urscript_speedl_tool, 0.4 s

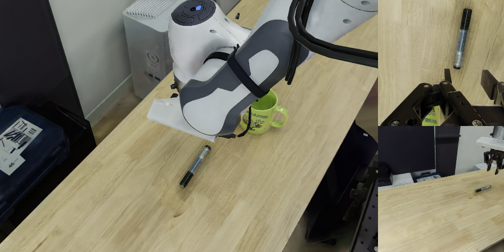R 29 727 563, 6 99 9, -91 2 42, 46. Camera 862, 0 78 62, 100 0 0

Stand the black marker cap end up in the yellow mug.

speedl(in_tool([0.094, 0.018, 0.043, 0.00, -0.06, 0.03]), a=5)
rq_move(123)
